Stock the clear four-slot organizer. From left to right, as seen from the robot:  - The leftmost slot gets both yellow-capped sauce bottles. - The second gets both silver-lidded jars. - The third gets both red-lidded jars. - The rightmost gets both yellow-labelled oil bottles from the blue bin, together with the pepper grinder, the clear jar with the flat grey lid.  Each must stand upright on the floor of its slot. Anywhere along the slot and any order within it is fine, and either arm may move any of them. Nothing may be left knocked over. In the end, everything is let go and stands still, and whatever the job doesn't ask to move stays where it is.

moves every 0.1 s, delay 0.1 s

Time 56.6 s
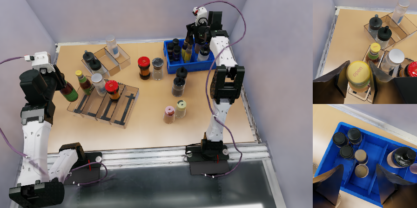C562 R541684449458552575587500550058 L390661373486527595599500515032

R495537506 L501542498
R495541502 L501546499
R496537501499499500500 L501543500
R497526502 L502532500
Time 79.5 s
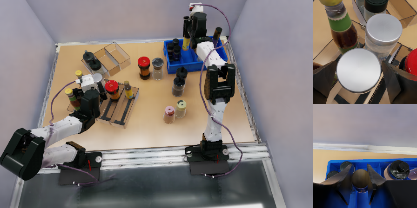C562 R538678461489531595599499512025 L412704378470528591595503531079

R463417440508491501490 L507462503499507500500
R448427426508486501490 L523453514501516498500
R441441419507483501490 L535456520500525499500
R441459419505480501490 L546468523497535501500
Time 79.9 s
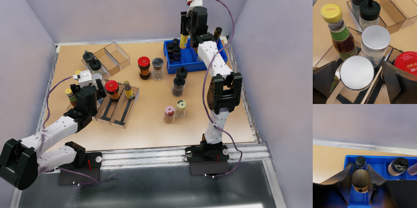C562 R528661445482528594598499519025 L415694379477527594597500524079

R444476422503478501490 L555475525496542502500
R444487424502476500490 L560482526496547503508
R443492425502474500490 L563485526497550503508
R442493426503472500490 L563488524498551503506
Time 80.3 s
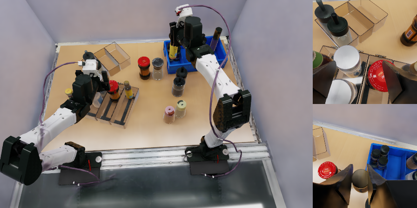C562 R512657422464529589593500538025 L427687388509530595600499490083

R442492427504471501490 L564487523499551502500
R442493429505470502490 L564488522499551501500
R441496430505470502490 L563489521499551501500
R439500433505470502490 L562493520499549501500
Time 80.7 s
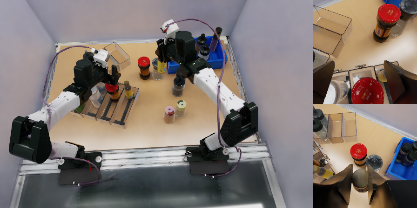C562 R496660401442531576580500561025 L443686398548534581586499449086

R438501436506471503490 L560496519499548501500
R436501441507472504490 L560500520499545501500
R434502445507474505490 L560502522498543501500
R433503455507477506490 L557503522499537500500
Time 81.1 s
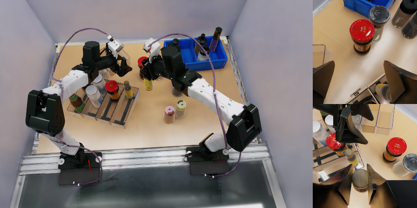C562 R477667381424534556560501580025 L459685410576535555559498419086

R431507464507479506490 L554505521498532500500
R440513481505484505490 L547505511498525500500
R450515491504488504490 L541504506498520500500
R465506499504492504490 L530502500498514500500
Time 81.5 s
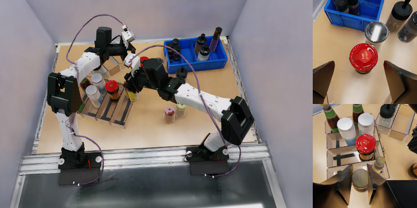C562 R458675370415533541544501590025 L473687422587536535537499407086

R473494503506494506490 L523500500498511500500
R479483504507495507490 L517500499498509499500
R481476504507495508490 L515500498499508499500
R484471502507495508490 L512501495498507499500
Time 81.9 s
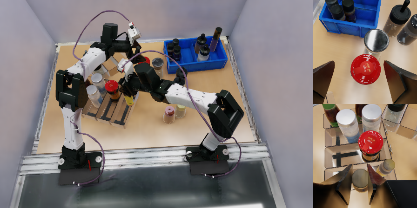C562 R453684371415537538541502591025 L478687425589536529531499405086

R487470500507495508490 L511501493498506499500
R489471498507496508490 L510499492499506499500
R490473498506496508490 L509498492499505499500
R490473498506496507490 L508498492499505499500
